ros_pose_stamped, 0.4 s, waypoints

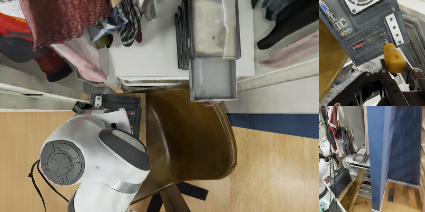R 330 411 40, 20 5 -98, 16 98 8, 26. Camera 372 317 731, 5 -7 -100, 37 -93 8
pose: {position: {x: 0.3298, y: 0.4115, z: 0.0396}, orientation: {x: 0.086, y: 0.991, z: 0.034, w: 0.100}}
gripper: {position: 0.0264}

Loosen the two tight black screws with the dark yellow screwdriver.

pose: {position: {x: 0.3431, y: 0.4501, z: 0.0188}, orientation: {x: 0.125, y: 0.986, z: 0.025, w: 0.108}}
gripper: {position: 0.0000}
